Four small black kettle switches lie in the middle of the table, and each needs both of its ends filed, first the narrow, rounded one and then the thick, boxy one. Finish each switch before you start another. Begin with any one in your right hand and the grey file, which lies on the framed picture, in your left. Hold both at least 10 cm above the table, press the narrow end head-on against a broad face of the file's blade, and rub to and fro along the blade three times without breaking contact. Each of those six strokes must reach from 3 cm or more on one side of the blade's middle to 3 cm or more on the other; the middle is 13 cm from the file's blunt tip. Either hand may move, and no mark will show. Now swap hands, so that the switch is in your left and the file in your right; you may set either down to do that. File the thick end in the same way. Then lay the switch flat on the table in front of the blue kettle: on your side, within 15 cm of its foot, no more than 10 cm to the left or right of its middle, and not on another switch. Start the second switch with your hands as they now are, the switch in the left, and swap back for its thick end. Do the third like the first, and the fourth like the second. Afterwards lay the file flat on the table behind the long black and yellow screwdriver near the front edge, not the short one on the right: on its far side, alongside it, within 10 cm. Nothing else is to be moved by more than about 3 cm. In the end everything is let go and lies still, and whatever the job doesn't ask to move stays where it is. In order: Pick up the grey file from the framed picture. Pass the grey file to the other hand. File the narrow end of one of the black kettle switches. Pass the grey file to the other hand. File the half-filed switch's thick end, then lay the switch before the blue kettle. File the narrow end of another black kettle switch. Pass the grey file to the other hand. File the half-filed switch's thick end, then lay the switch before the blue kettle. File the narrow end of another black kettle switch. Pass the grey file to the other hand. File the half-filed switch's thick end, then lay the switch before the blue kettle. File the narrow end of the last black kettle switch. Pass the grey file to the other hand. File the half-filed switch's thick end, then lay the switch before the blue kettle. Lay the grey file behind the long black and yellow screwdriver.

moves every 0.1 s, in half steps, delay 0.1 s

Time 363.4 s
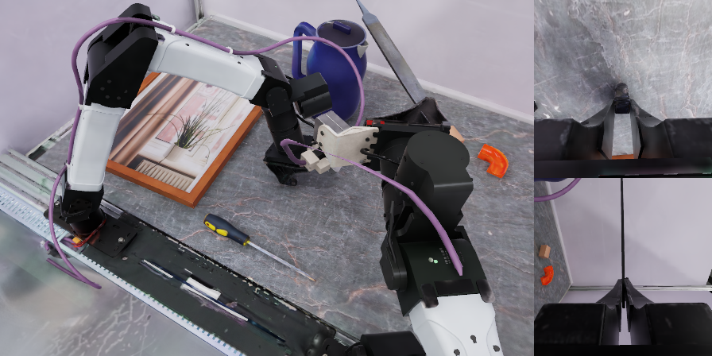C551 R548590361512499599500400499004 L506672390528594482450499414018

hold
hold
hold
hold
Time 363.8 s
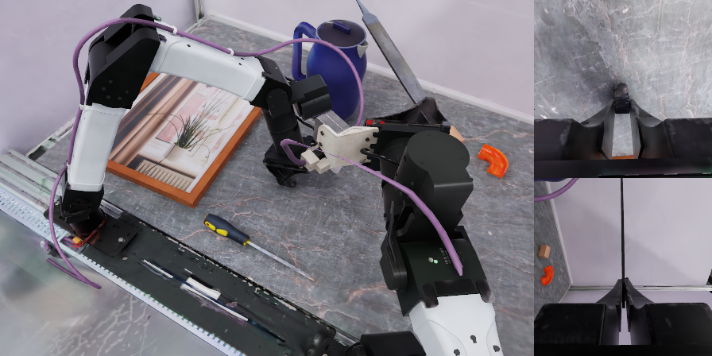C551 R548590361512499599500400499004 L506673389528595482450498414018

hold
L500498500502500499526
L500498500502500499526
L500498500500500500524
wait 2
